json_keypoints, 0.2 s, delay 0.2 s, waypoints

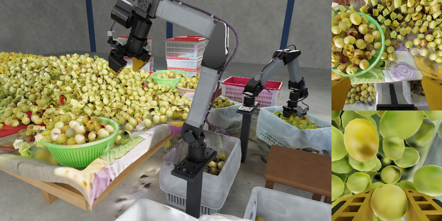R -206 -690 226, 0 0 -100, 54 84 0, 33. L 271 396 670, 47 0 -88, 0 -100 0, 93. Camera -302 1019 823, 51 -79 -34, -84 -54 0
{"right": {"points": [-205.3, -689.7, 346.4, -220.1, -711.8, 226.4, -191.3, -667.4, 226.3]}, "left": {"points": [214.7, 396.1, 776.3, 271.3, 339.8, 670.4, 270.8, 452.8, 670.3]}}

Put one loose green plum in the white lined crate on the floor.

{"right": {"points": [-204.3, -688.2, 345.4, -218.5, -709.4, 225.3, -190.4, -665.8, 225.5]}, "left": {"points": [214.6, 396.1, 776.4, 271.1, 339.7, 670.5, 270.7, 452.7, 670.4]}}
